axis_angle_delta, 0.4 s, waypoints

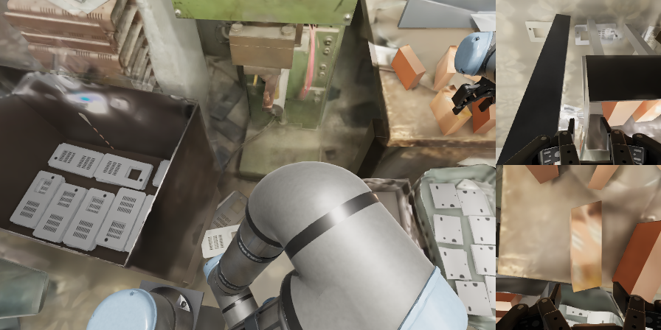R 659 -413 93, 0 0 -100, 26 -96 0, 70. L 87 -155 -64, 10 -64 -76, 99 15 0, 37. Camera 60 57 762, 45 14 -88, 18 -98 -7

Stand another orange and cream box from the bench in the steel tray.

right position: -0.1 0.2 -4.9; rotation: -0.18 0.92 -0.34 0.2; gripper: 7.0
left position: 0.9 -3.7 -3.4; rotation: 0.16 0.09 0.98 0.6; gripper: 3.7
